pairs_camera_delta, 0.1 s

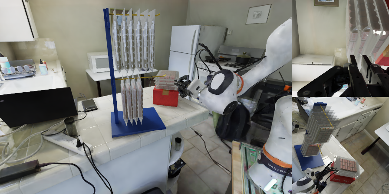R 181 -86 830, -45 -38 81, 0 91 42, 16. Camera 466, 0 -91 -42

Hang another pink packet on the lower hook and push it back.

position x=-2 y=+0 z=+0 rotation rx=+0.2 ry=-0.2 rz=+0.0 grip=+1
